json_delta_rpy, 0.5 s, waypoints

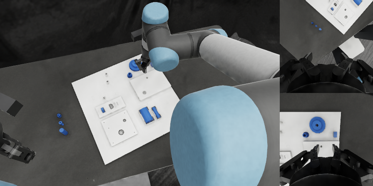R 583 -180 72, 1 0 -100, 20 -98 0, 42. L 323 247 299, -2 0 -100, -66 -75 1, 85. Camera 161 -8 774, 41 -13 -90, -28 -96 0

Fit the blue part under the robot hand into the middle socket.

{"right": {"position": {"x": 44.8, "y": -27.7, "z": -8.9}, "rotation": {"roll": 0.0, "pitch": 0.2, "yaw": -1.2}}, "left": {"position": {"x": -0.3, "y": -0.2, "z": 0.4}}}
